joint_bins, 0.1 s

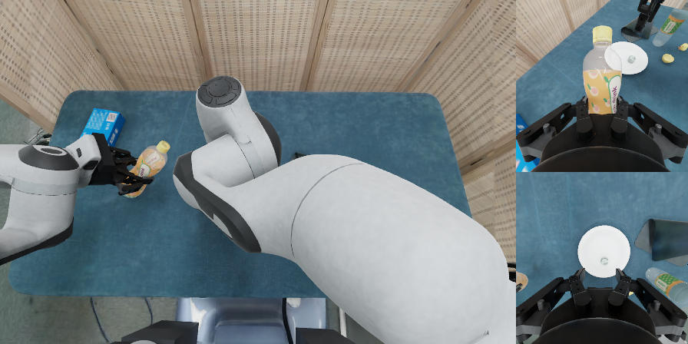R joints 20 16 11 -121 -4 137 -4, 499 45 158, 0 1 -100, -13 -99 -1, 64. L joints 22 10 -6 -140 -64 139 85, 493 292 124, 29 -55 -78, -86 -50 3, 48. Camera 228 -27 844, 36 1 -93, 4 -100 1

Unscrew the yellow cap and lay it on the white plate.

129 126 129 132 129 122 129 192 130 131 128 129 124 122 134 24
